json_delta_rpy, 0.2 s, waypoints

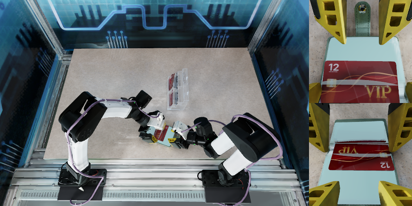R 191 -83 24, 31 81 -50, 94 -35 2, 41. L 214 -21 21, -24 -66 -71, -94 34 0, 93. Camera -169 -12 933, 51 1 -86, 1 -100 -1

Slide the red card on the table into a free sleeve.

{"right": {"position": {"x": -1.7, "y": -1.1, "z": -2.8}, "rotation": {"roll": -1.1, "pitch": 1.1, "yaw": -0.2}, "grip": 0.45}, "left": {"position": {"x": 2.1, "y": 4.4, "z": 3.9}, "rotation": {"roll": -0.2, "pitch": -0.3, "yaw": 0.3}}}
